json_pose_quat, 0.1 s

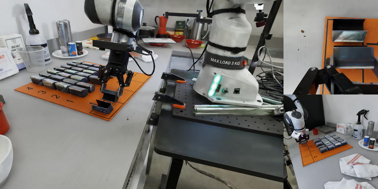R 359 118 42, 1 52 -85, 100 -4 -1, 64. Camera 94 594 350, 25 -83 -50, -95 -32 5
{"arm": {"position": [0.359, 0.118, 0.042], "rotation": [0.190, -0.696, -0.665, -0.192], "gripper": 0.064}}

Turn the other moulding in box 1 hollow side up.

{"arm": {"position": [0.361, 0.126, 0.039], "rotation": [0.263, -0.671, -0.634, -0.279], "gripper": 0.052}}
